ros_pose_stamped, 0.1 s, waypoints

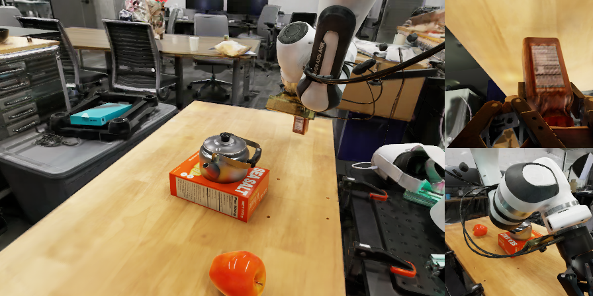R 362 -355 97, -15 -62 -77, 97 -24 0, 43. Camera 346 573 423, 26 -85 -46, -95 -31 4
pose: {position: {x: 0.3619, y: -0.3553, z: 0.0970}, orientation: {x: 0.739, y: 0.582, z: -0.266, w: 0.210}}
gripper: {position: 0.0428}

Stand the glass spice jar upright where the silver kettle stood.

pose: {position: {x: 0.3666, y: -0.3561, z: 0.0947}, orientation: {x: 0.734, y: 0.588, z: -0.268, w: 0.209}}
gripper: {position: 0.0028}
